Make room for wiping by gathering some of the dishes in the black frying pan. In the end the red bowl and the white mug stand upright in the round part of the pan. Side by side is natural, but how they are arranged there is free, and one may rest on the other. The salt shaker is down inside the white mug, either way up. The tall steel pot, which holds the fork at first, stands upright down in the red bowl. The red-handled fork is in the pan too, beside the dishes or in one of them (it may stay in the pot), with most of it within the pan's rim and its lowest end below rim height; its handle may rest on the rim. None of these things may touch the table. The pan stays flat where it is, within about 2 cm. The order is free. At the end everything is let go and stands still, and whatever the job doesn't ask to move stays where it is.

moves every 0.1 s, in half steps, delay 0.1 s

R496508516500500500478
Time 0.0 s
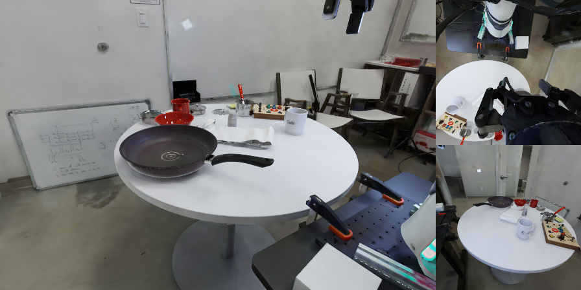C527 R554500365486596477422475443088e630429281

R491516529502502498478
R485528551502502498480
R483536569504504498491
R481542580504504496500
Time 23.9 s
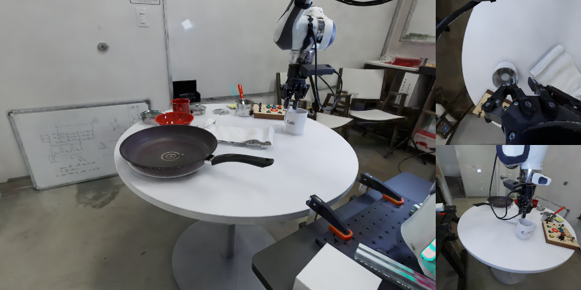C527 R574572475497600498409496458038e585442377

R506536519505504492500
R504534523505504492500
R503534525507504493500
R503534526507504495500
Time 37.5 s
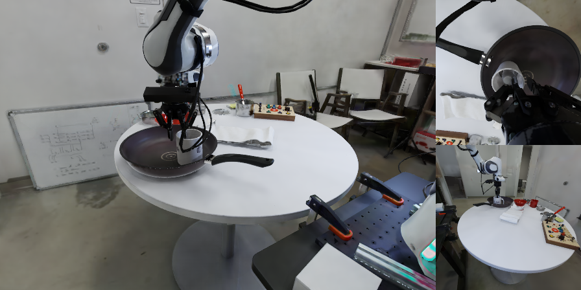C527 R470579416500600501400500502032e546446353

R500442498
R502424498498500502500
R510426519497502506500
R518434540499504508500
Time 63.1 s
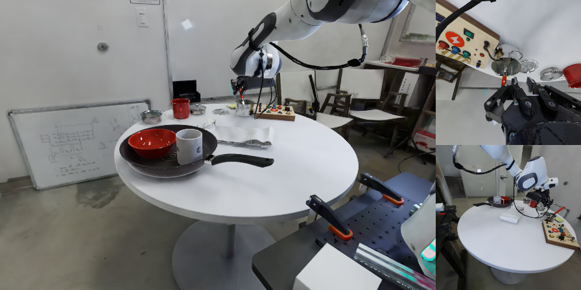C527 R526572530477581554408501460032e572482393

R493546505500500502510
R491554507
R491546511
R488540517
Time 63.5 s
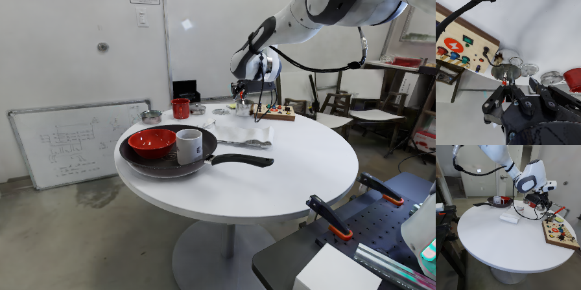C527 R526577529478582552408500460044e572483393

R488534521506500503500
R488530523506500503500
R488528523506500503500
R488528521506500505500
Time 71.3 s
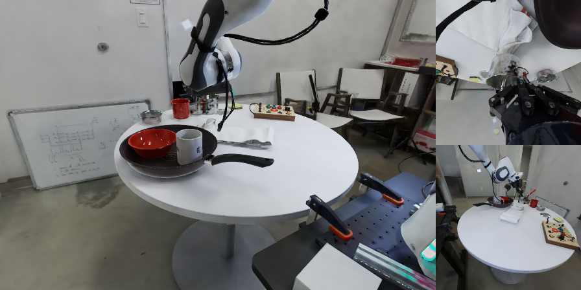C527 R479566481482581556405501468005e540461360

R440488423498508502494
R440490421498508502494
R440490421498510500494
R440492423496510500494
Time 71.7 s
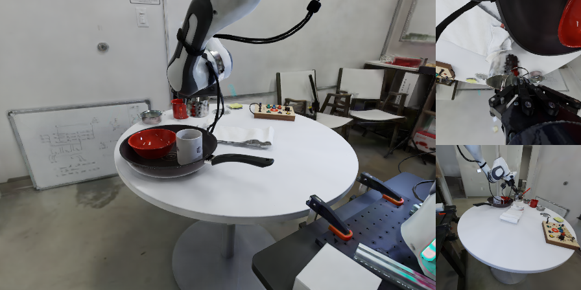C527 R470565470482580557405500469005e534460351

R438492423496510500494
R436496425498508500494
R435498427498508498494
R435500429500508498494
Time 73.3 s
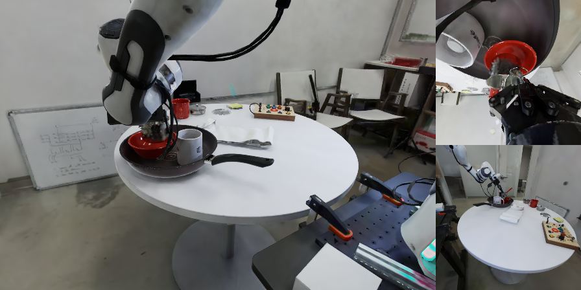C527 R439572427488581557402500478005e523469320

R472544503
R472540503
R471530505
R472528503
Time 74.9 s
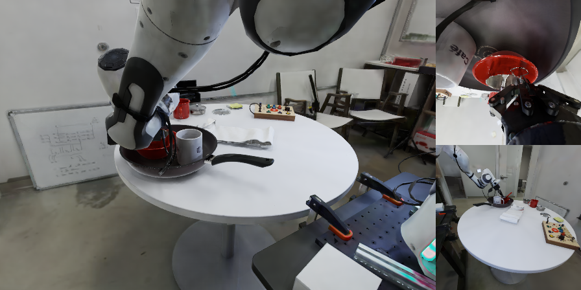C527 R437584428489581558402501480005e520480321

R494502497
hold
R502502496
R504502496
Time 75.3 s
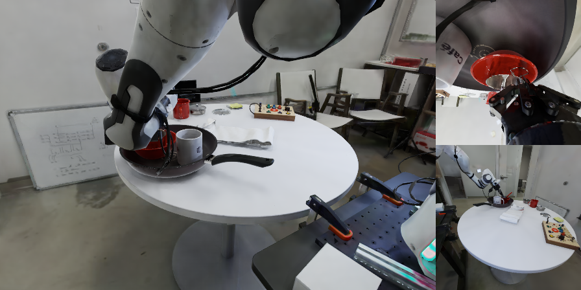C527 R435584428488580558402500480005e520481322

R504502496
R504502496
R504502496
R504502498
R504502498498500500526
R504502498498500500526
R504500498498500500525
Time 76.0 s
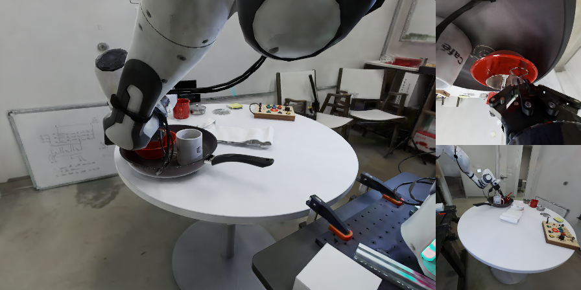C527 R436585428488581558402500480011e520481322

R502496500500500500516
R502494502500500500506
R502494502
R502494502
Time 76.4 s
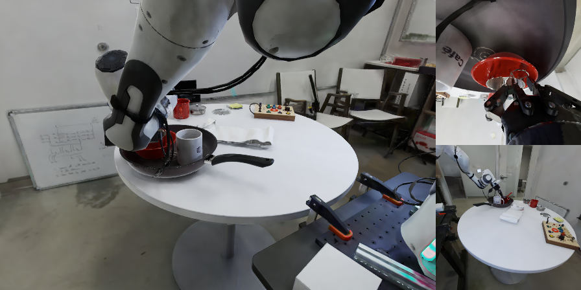C527 R436585428489581557402500480031e520481322

R500494502
R500494500
R500494500
R500494500
hold
R502482500
R504468500
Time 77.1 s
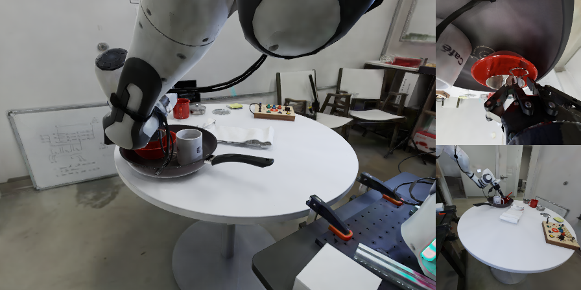C527 R435584428488581557402500481031e520481322

R504446498
R508428499
R511418495
R511412491
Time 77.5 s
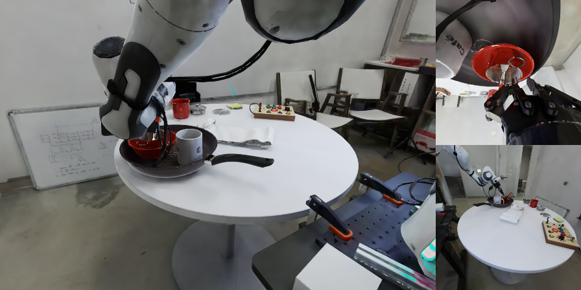C527 R434577429487581558402498481031e521477322

R513412489
R513414487
R515416488
R515416488
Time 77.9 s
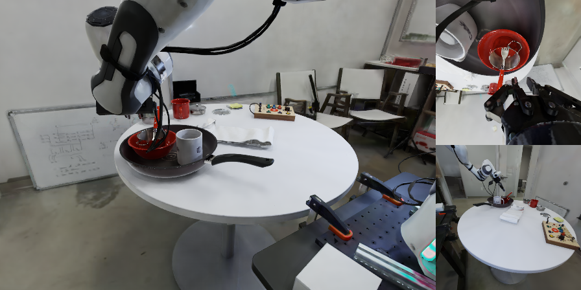C527 R434563429488581558402498481031e523469321

R513442487
R513468487
R511490489
R511502491502496496500
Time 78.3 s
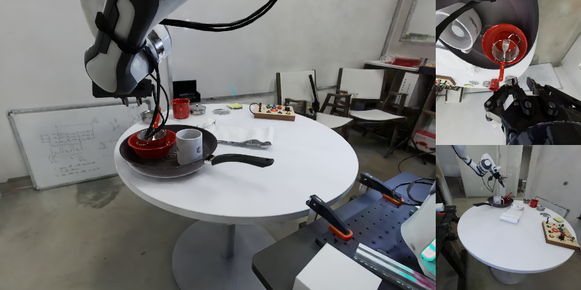C527 R435554429488581557402498481031e525463320

R509504493502496496500
R505502492
R502498496
R500496498
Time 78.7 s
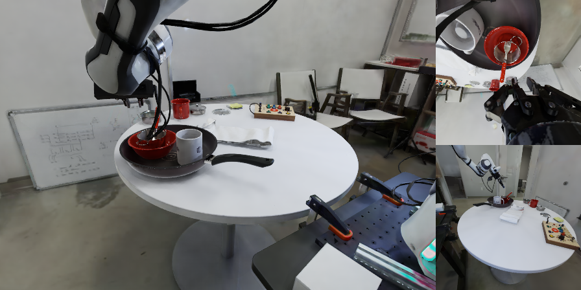C527 R436555428489581557402500481031e526462319

R500496502
R498496502
R498498502
hold
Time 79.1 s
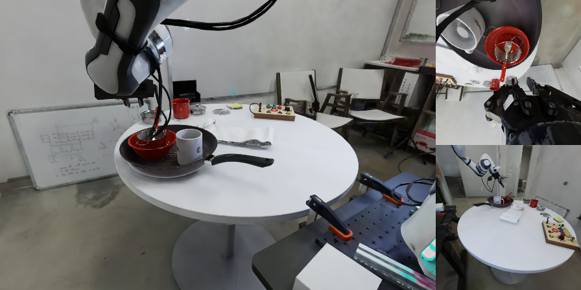C527 R436554428489581557402501480031e526462318

hold
hold
hold
hold
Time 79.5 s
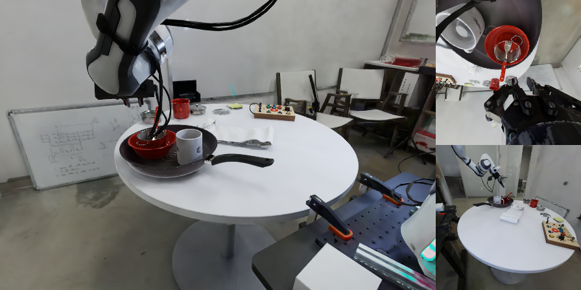C527 R436554428488581558402500480031e526462318

hold
hold
hold
hold
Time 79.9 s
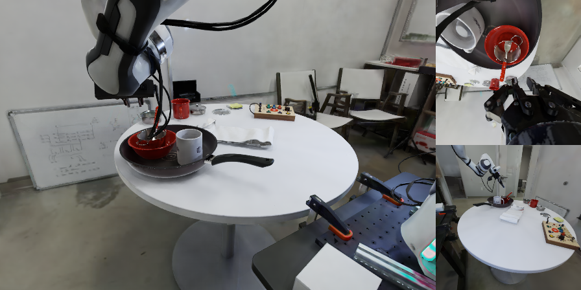C527 R436554428488581558402500480031e526462318

hold
hold
hold
hold
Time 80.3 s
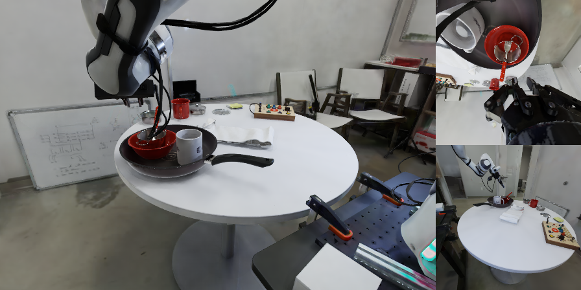C527 R436554428488581558402500480031e526462318

hold
hold
hold
hold
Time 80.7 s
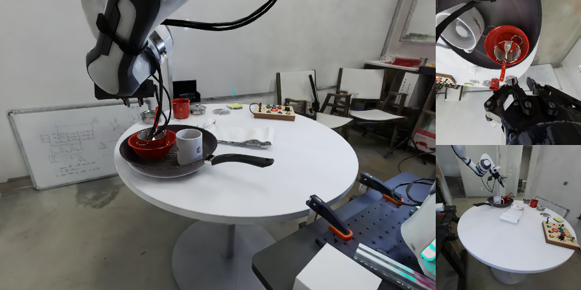C527 R436554428488581558402500480031e526462318

done
